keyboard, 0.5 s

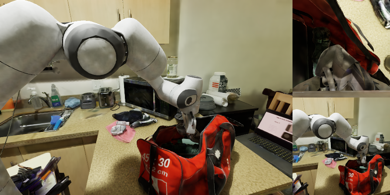R 207 386 599, -2 100 9, 12 -9 99, 50. Camera 515, -1 33 94, 100 3 0

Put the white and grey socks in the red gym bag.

> a19 f29 q6 x3
